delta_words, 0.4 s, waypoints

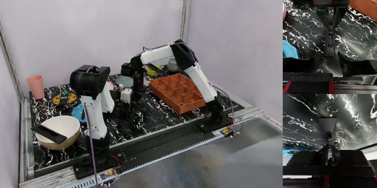R -35 663 1018, -3 100 -9, 91 -1 -41, 9. L -76 680 937, 36 47 80, 91 -1 -41, 62. Camera 705, 0 51 86, 100 0 0

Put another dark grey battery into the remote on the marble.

R left 2 up 5 away 1 tipaway 1 close 9 L open 1
